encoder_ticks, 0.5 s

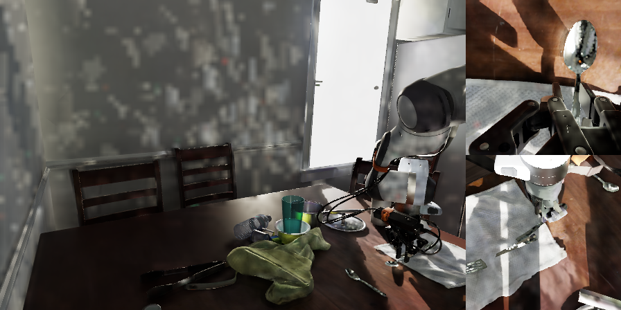R joints -32 42 -28 -113 32 145 31, 525 290 28, -1 -2 -100, 37 93 -3, 26. Camera -574 190 586, 78 59 -22, 60 -80 2
1682,2522,1731,767,2412,3700,2402,26

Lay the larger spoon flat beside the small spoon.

1662,2544,1750,789,2438,3717,2375,26
